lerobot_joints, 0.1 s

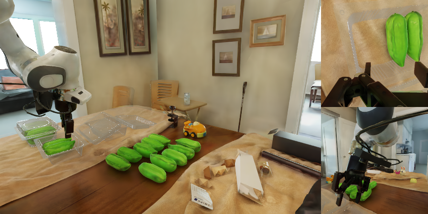R joints 31 12 9 -132 32 153 20, 420 390 126, -2 35 -94, 14 93 35, 70. Camera 201 -448 435, 64 72 -27, 75 -66 -2
{"j1.pos": 31.2, "j2.pos": 12.3, "j3.pos": 8.6, "j4.pos": -132.3, "j5.pos": 32.3, "j6.pos": 153.1, "j7.pos": 20.0, "grip.pos": 79}

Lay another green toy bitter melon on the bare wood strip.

{"j1.pos": 30.6, "j2.pos": 12.6, "j3.pos": 10.9, "j4.pos": -132.5, "j5.pos": 35.6, "j6.pos": 155.2, "j7.pos": 13.3, "grip.pos": 79}
